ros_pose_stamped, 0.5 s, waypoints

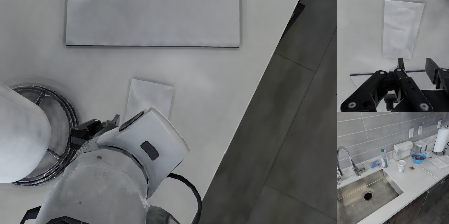R 634 569 101, 41 17 -90, -38 92 0, 37. Camera 575 477 750, 16 8 -98, 49 -87 0
pose: {position: {x: 0.6339, y: 0.5694, z: 0.1011}, orientation: {x: -0.190, y: 0.955, z: 0.047, w: 0.221}}
gripper: {position: 0.0373}

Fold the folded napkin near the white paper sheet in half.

pose: {position: {x: 0.6154, y: 0.5527, z: 0.1085}, orientation: {x: -0.198, y: 0.955, z: 0.043, w: 0.217}}
gripper: {position: 0.0371}
